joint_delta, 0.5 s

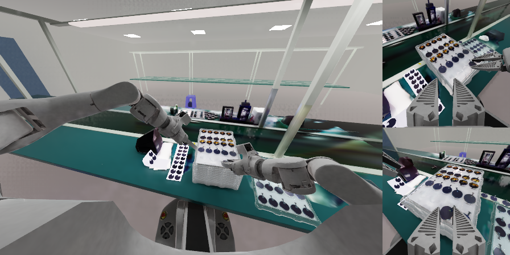R joints -109 -52 9 -148 81 -55 -38, 200 -172 175, 71 25 -66, 33 -94 -1, 40. L joints 11 63 71 -128 -108 59 26, 245 23 260, 38 -47 -80, -77 -63 0, 47. Base. Camera -236 24 658, 86 1 -51, 1 -100 0

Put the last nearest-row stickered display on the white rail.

R508498538498529482503486 L500500500500500500500499 B500500500
